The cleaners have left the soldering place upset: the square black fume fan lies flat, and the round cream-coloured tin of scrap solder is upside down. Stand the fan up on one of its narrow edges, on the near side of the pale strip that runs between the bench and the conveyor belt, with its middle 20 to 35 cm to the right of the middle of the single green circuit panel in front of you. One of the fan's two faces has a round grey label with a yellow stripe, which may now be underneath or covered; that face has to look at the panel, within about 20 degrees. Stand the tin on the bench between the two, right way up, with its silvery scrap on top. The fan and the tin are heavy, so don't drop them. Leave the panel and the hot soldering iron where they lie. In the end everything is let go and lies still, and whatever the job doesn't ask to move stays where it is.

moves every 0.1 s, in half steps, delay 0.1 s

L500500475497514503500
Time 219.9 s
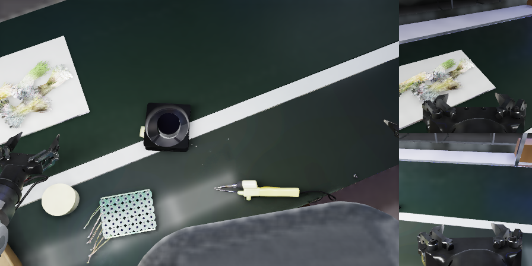C574 R598681313458558569585499552088e616651173 L403718313508556582600500491088e391669161

L499502451492528504500
L486506439489530507500e472404476
L484506438489530507500e474408481
L489506434489532507500
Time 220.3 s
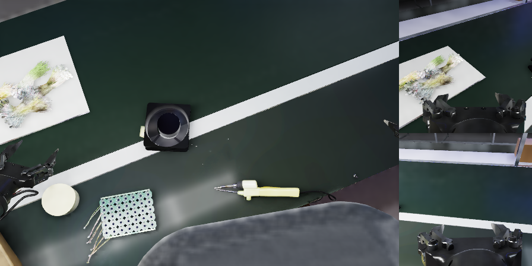C574 R598681313458558569585499552088e616651173 L404717302524561576595502468088e388656157

L486506437489532507500
L488504439489532507500
L487502441491532508500
L488502439491530508500
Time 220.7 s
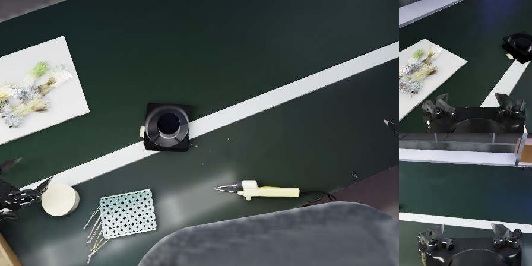C574 R598681313458558569585499552088e616651173 L403718289539567564584503446088e386646155

L488504439489530507500
L489502440489532507500
L489502442491532508500
L490504445492530506500
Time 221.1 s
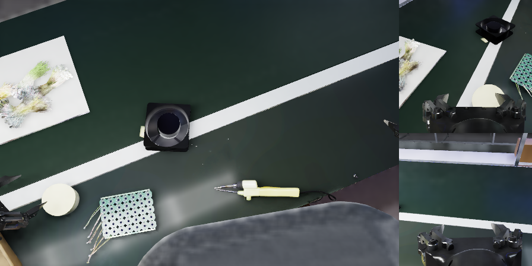C574 R598681313458558569585499552088e616651173 L402718278548572550571502429088e385642155

L492504451492526504500
L492502466494518505500
L500512487497510503500
L508520500
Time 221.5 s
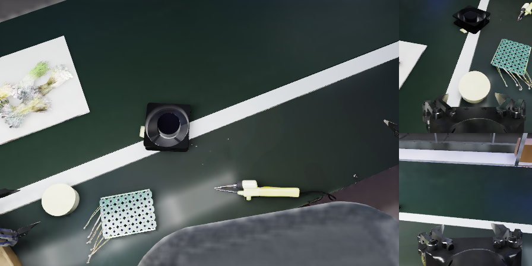C574 R598681313458558569585499552088e616651173 L401719270553576539558501419088e384639156

L512522502
L510518501498502499500
L510516501
L508514502
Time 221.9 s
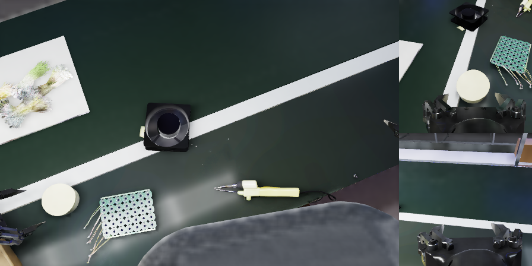C574 R598681313458558569585499552088e616651173 L403723270553576537557500418088e382638158

L508514502500502500500
L508514502
L506510502
L502506501
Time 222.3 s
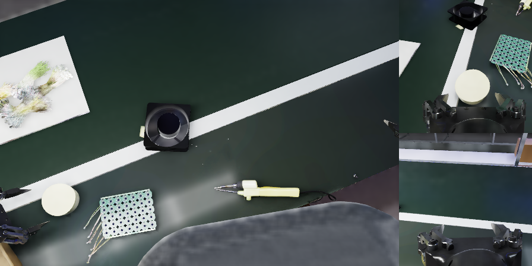C574 R598681313458558569585499552088e616651173 L405725271554576537556500417088e381638159

hold
hold
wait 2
L511522506
L518540508
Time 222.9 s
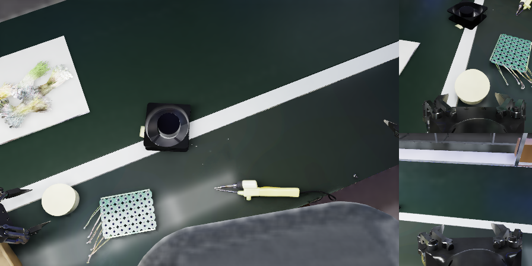C574 R598681313458558569585499552088e616651173 L405726271554576537556501417088e381638160

L518536503
L517528505
L516524509
L519520506
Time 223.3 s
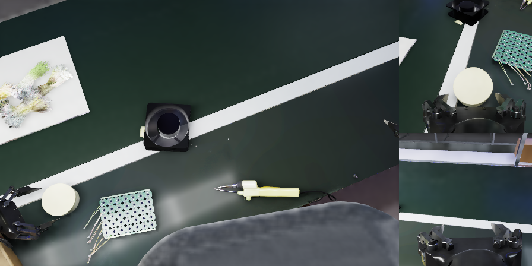C574 R598681313458558569585499552088e616651173 L408734273553576537556501417088e378638164

L513512504
L513508504
L513508506
L515508507
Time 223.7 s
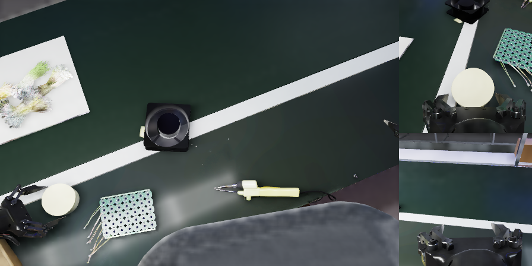C574 R598681313458558569585499552088e616651173 L410736274553576537556501417088e377637166

L515508507
L515506507
L511504504
L506502500498502499460
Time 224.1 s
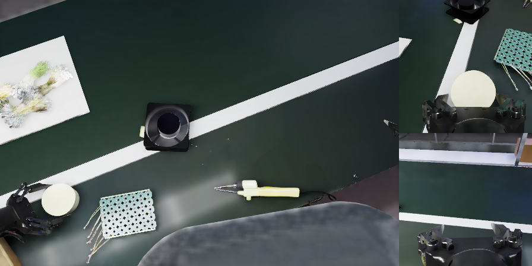C574 R598681313458558569585499552088e616651173 L412737276554576537556501417088e375637168

L504500499498502499460
L502500501500500500460
L500500500500500500460
L500500500500500500460
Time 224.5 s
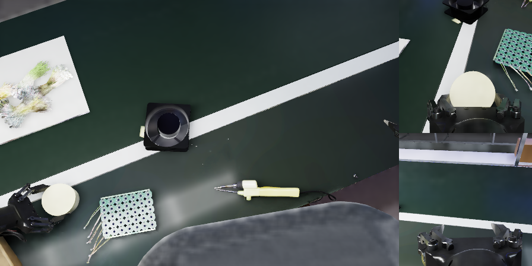C574 R598681313458558569585499552088e616651173 L413737276554576536555500417078e375637169

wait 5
R490500499501498503500 L502488501
R479502500500496506500 L503476503499498497490
R473502498500496508500e508464496 L506466506
R473502500500496508500e510450495 L506464508
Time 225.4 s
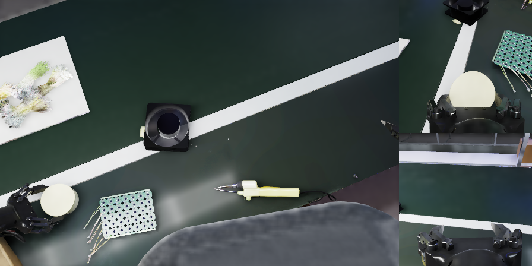C574 R595681313454556569584502554088e617650173 L413735275554576535556498417078e376637168

R476506497498496506500 L506462506501500496490
R473504498500496506500 L506462506
R480502498501496504500e507466498 L504472508501498496490
R477500499500496506500e509456499 L511478512500496494490
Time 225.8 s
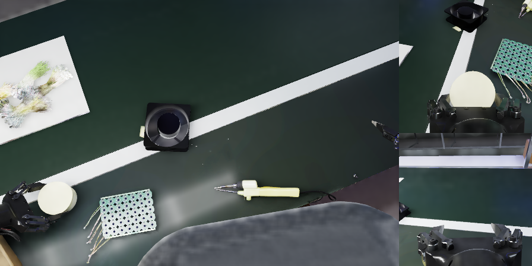C574 R591681313450554568583506556088e618644172 L414729276555575535557497418078e376638166

R474504496498496508500 L515482511497496489490
R469504499500496508500 L519480514496496486490
R467504498501496509500 L517484514493496487490
R466502500501494509500e508476507 L517484514495496488490
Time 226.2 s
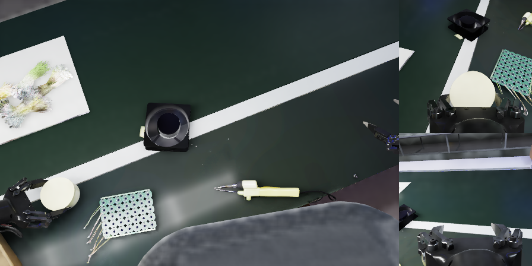C574 R586682312446552567581510558088e619640173 L416727278559572535559490420078e376638167

R477500499500496506500e509466505 L512488510499498491490
R480506496498496506500 L510488507497496491490
R473502498500496508500 L515486511495496488490
R467502498499494510500 L517484514496496486490
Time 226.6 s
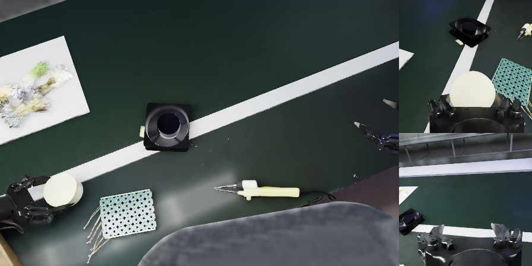C574 R582682312442549565579514560088e620637174 L419725279563569535560484422078e374638170

R466500500501494509500 L517484514496496486490
R467500498501496509500e506492506 L517484512493496487490
R477500499500498506500e505488506 L512488508496498492490
R478504497498496506500 L512488510499496491490
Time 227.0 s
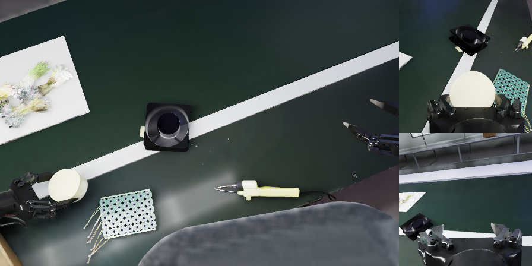C574 R576682312437545564576518562088e621637175 L422722282568565534561475425078e373637173

R473504498500494508500 L515484511495494488490
R467502498501494509500 L517484514494496486490
R469502499501496509500 L517482514496496486490
R467502498499496510500 L517484514495496488490
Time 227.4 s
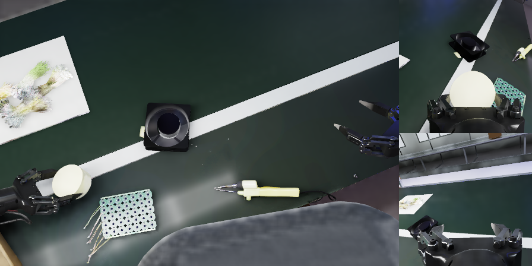C574 R570683312432541562573523565088e622637177 L425720284572560534561467428078e371637176

R477500499500496506500 L512488510497498491490
R479500500500496506500 L512488510499498491490
R473500498500496508500 L515484511497496489490
R469502499501496509500 L519480512496494486490
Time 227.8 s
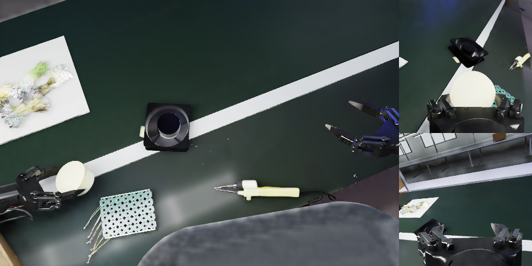C574 R565683311429537560570527566088e623638178 L428718285575556535561460431078e370636178

R467502498501496509500 L517482514494494486490
R467500498499494510500 L517484514494496486490
R477500499500496506500 L512488510498498493490
R479500500500496506500 L512488508498498493490
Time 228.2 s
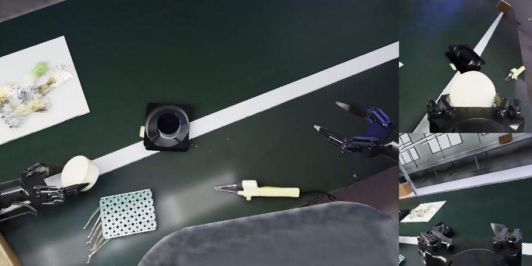C574 R560683311425533558566530568088e625639180 L431716287578551535560453435078e369635181

R475502499500496508500 L518482510495496488490
R469502499501496509500 L519480512496496486490
R469502499501496509500 L517482514496494486490
R467500498501494511500 L517482514496494486490
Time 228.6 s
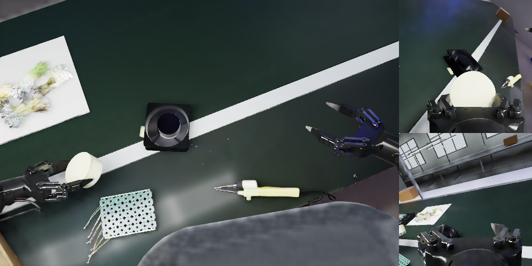C574 R555684311422529556563533570088e626640182 L434714289581546536558447439078e368634183

R479500500500496506500 L512488510499498491490
R482502498500498506500 L512488510499498491490
R477502499500496508500 L515482513495496488490
R469502499499496510500 L519480514496496486490
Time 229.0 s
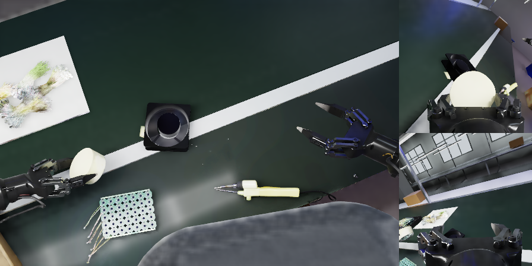C574 R549684311419524553558537572088e628641186 L437711291583541538556440443078e367633186

R471502499500496508500 L517482512496496486490
R469502499500496508500 L517482512496496486490
R479500500500496506500 L512486508497496491490
R480500498500496506500 L512488508497496491490
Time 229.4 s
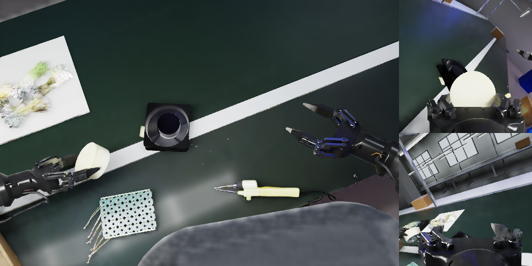C574 R544684311417520551555540573088e629642189 L439709293585536539553434446078e366632190

R475500499501496509500 L518484510496496486490
R471502499501496509500 L520482510496496486490
R471504499500496508500 L517482512496496486490
R471502499499496510500 L519482512496496486490
